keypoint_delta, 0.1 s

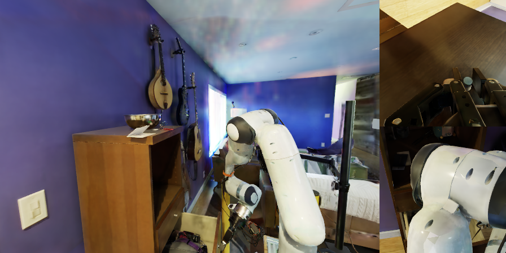R 136 669 675, -65 62 -44, -20 -70 -68, 22. Camera 694, 0 11 99, 100 3 0

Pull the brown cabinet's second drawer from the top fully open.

R516493500506521520493475477
